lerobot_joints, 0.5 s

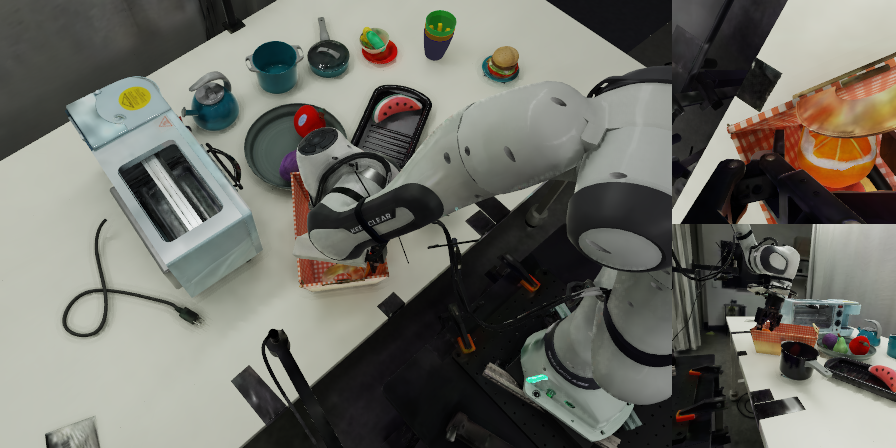R joints 28 11 -6 -134 9 129 73, 395 182 74, -31 -1 -95, 81 53 -26, 71. Camera 113 469 1059, 35 -29 -89, -65 -76 -1
{"j1.pos": 28.5, "j2.pos": 10.9, "j3.pos": -6.5, "j4.pos": -134.4, "j5.pos": 9.3, "j6.pos": 128.7, "j7.pos": 73.4, "grip.pos": 81}

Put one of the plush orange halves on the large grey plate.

{"j1.pos": 28.6, "j2.pos": 11.5, "j3.pos": -6.5, "j4.pos": -134.0, "j5.pos": 9.7, "j6.pos": 128.7, "j7.pos": 73.0, "grip.pos": 82}
